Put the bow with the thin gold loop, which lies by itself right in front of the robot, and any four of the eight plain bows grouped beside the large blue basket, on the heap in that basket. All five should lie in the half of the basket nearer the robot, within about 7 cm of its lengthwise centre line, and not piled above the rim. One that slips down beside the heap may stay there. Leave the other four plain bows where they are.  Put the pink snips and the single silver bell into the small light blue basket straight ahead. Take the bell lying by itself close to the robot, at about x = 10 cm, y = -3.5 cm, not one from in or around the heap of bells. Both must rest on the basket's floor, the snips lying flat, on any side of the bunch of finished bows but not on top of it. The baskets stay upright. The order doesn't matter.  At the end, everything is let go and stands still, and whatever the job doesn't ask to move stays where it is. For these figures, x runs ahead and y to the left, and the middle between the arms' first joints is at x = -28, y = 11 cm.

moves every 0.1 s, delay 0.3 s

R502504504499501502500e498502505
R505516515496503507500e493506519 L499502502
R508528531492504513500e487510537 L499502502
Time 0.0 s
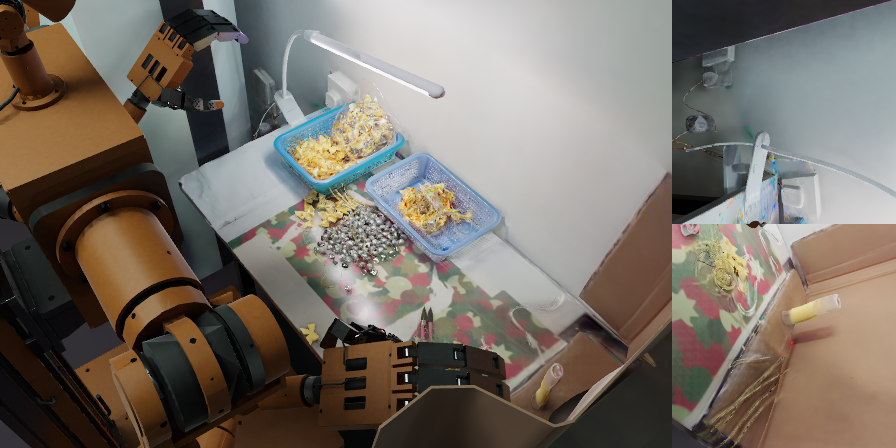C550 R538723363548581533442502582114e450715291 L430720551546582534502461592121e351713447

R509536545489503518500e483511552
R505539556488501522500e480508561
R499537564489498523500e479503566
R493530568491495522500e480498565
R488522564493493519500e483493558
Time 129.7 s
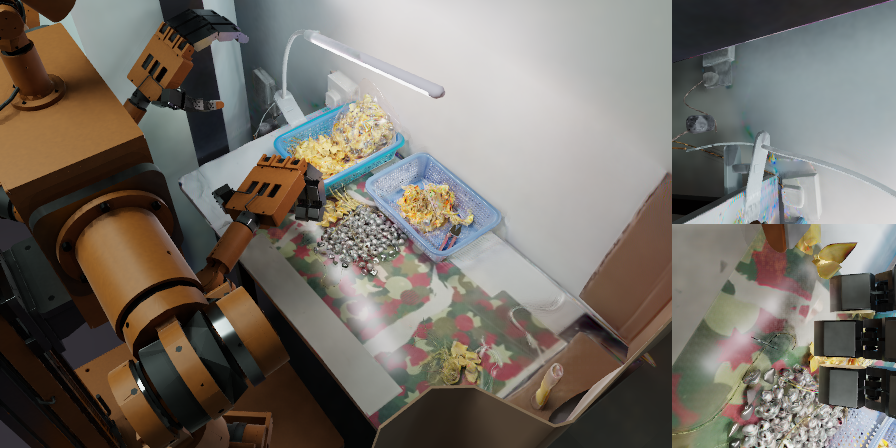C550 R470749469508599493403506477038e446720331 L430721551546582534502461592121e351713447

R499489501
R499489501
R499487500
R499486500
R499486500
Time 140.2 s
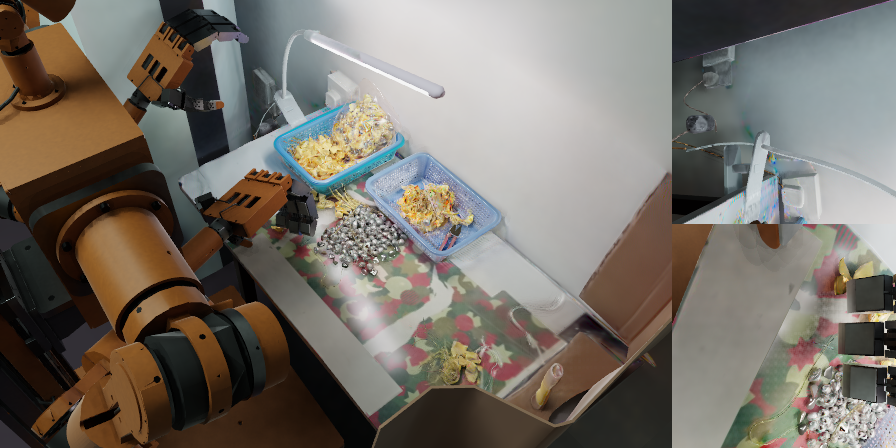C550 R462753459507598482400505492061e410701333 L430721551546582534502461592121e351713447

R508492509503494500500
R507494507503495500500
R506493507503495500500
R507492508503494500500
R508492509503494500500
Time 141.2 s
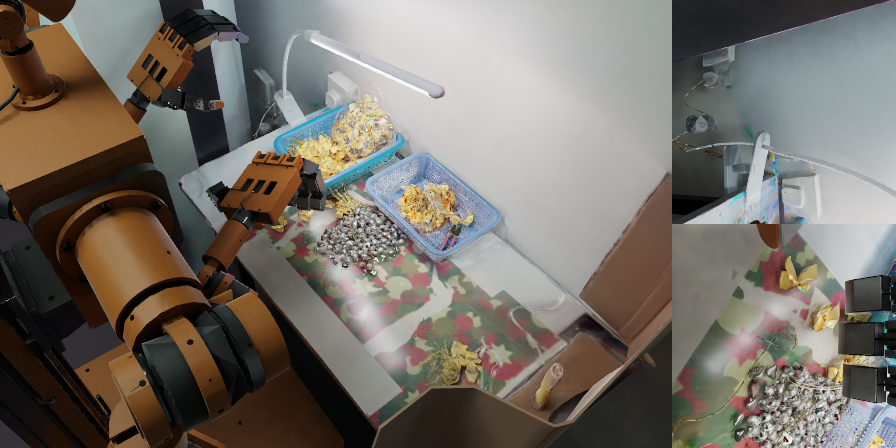C550 R468745467507600494404505473061e430715329 L430721551546582534502461592121e351713447

hold
R498504496500497502492
R496509493500494503492
R497512492500493503500
R497510493501494504500
R497511492501494504496
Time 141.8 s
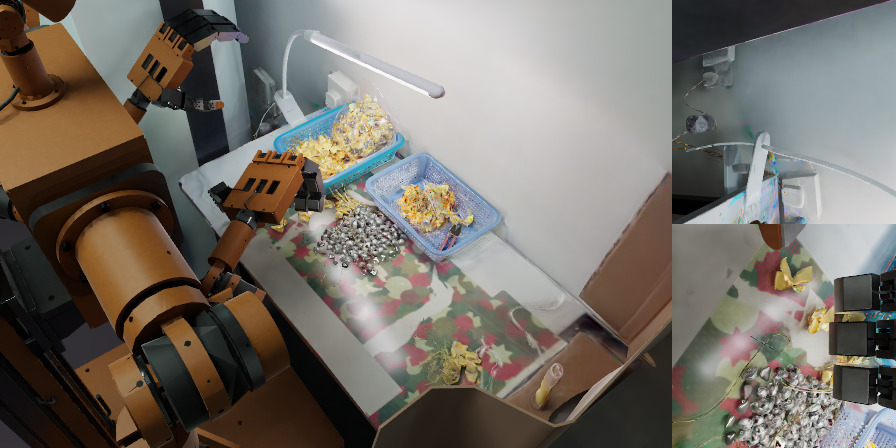C550 R467748466504600495406502467053e439718326 L430721551546582534502461592121e351713447

R497511492501494504495
R497512492501493503500
R497510493500494503500
R500510496500497501500
R501509499
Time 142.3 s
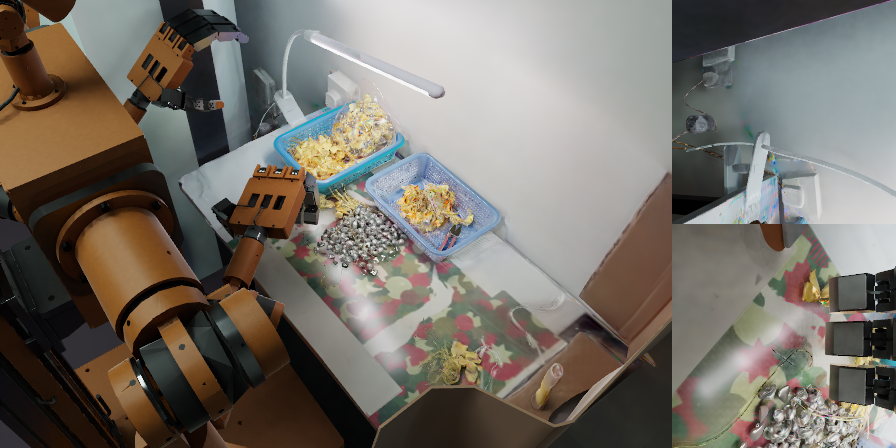C550 R465753462497600497410496457047e451722321 L430721551546582534502461592121e351713447

R500508500
R500506500
R496503498500507500500
R492501497500514500500
R488500497500517501500
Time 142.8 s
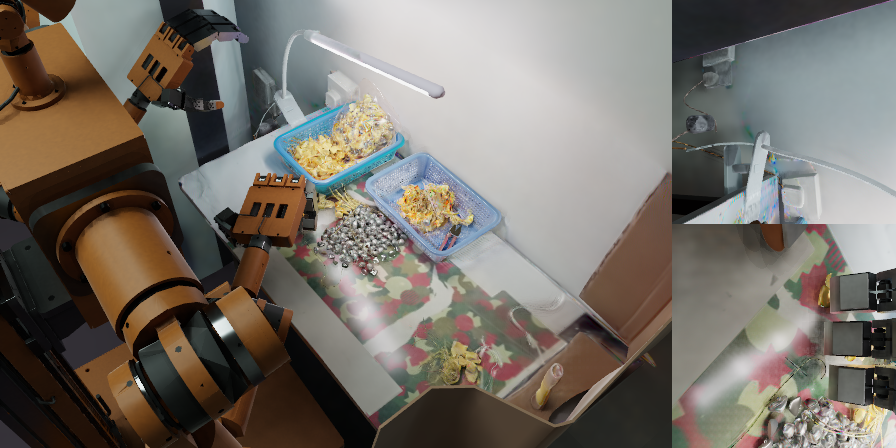C550 R465756462497600498411496455047e452721319 L430721551546582534502461592121e351713447

R487500497500517502500
R488500497500516502500
R489500498500516501500
R490500498500517501500
R490500498500517501500
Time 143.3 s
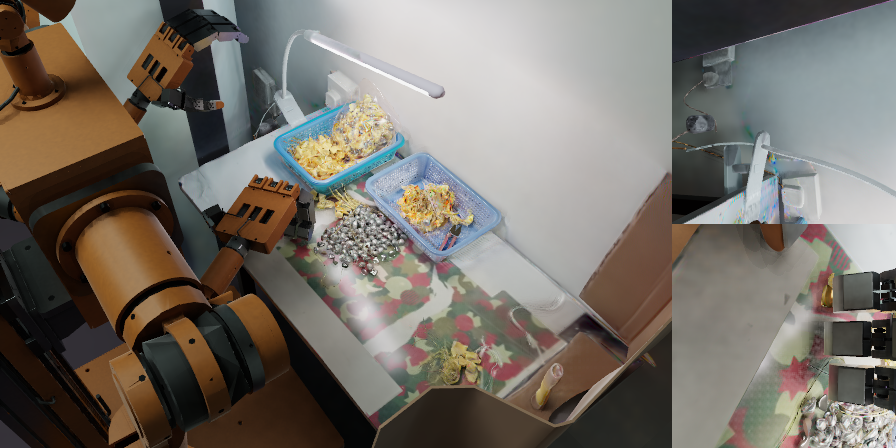C550 R461756460496600499402496482047e426712324 L430721551546582534502461592121e351713447

R494494500500509501500e486487512
R499487501e499499500
R501492501
R504494504500494498500
R507493507499488496500
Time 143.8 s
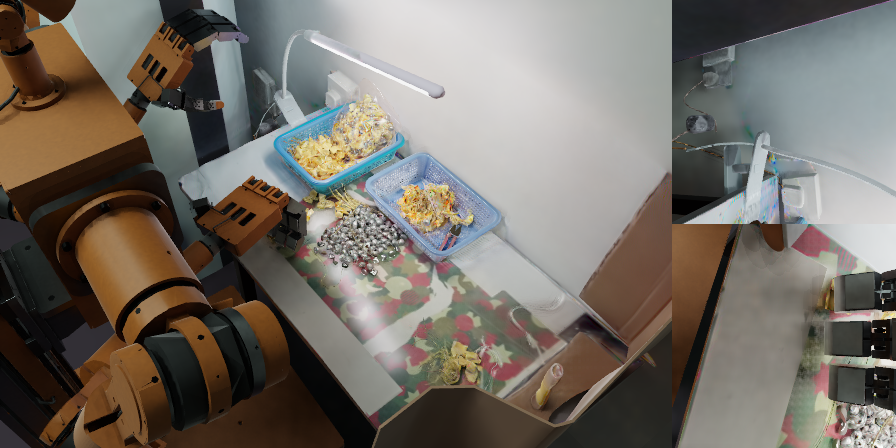C550 R457755460495600499400495502047e413703331 L430721551546582534502461592121e351713447

R509492507498485496506
R509493507498485496506
R510493506498485495500
R510493507498485496500
R510492507498486496506
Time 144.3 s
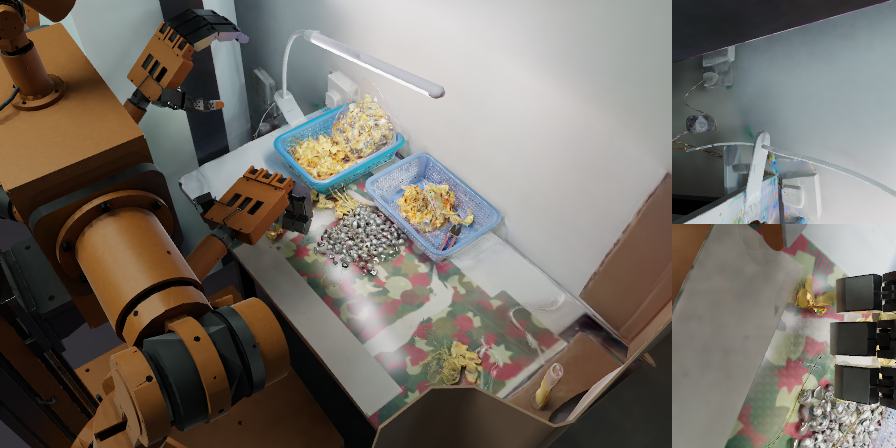C550 R461750463502600496402501480053e426712327 L430721551546582534502461592121e351713447

R510492507498486495506
R506495504499491497500
R504499501
hold
hold
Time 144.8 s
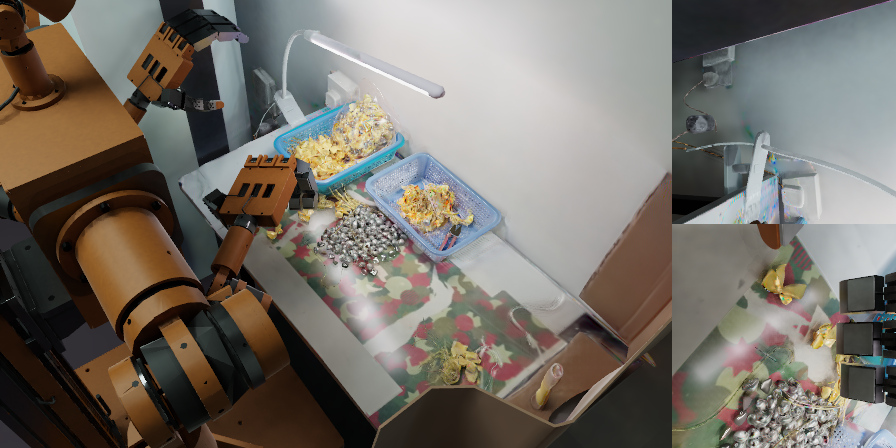C550 R465747466509599495409506460059e444720324 L430721551546582534502461592121e351713447

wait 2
R502506498500500500495
R504511497500499500495
R505514497
R506513497500499500500
R506513497500498500500
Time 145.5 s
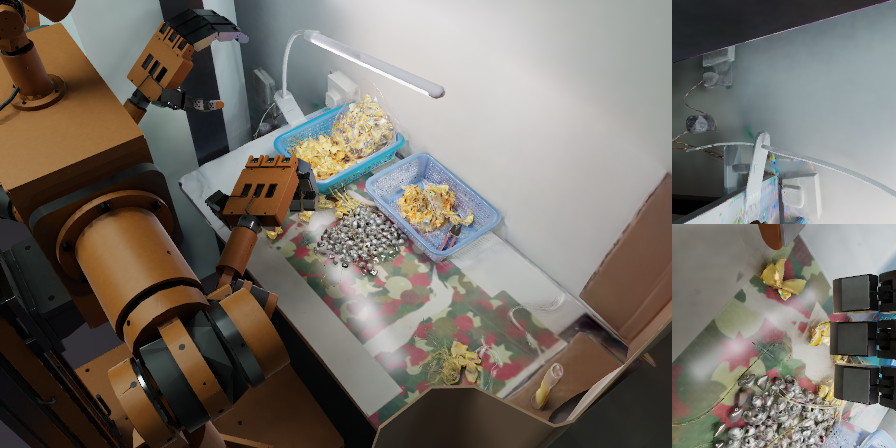C550 R465750465508600494409505459054e448721324 L430721551546582534502461592121e351713447

R506513497
R504508498
R502507500
R501509500
R500508500
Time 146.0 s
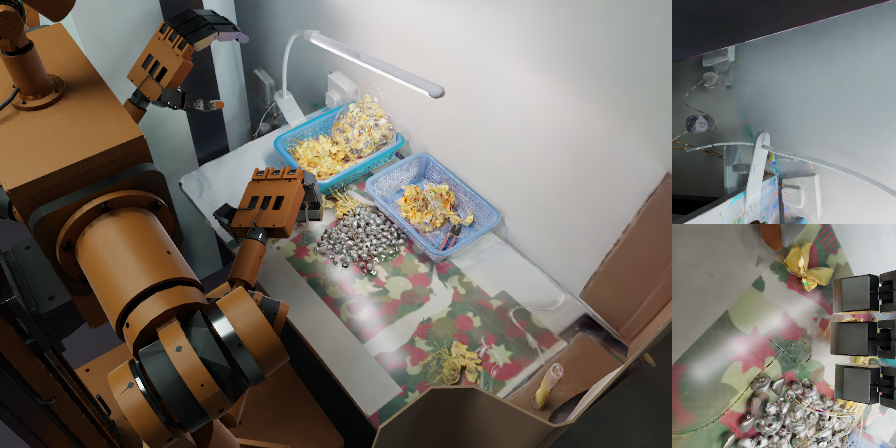C550 R468756464508600494410505457053e455723322 L430721551546582534502461592121e351713447

R499507500
R500504500501500500495
R500501500500500500495
R501501500500500500492
R500501500500500500492
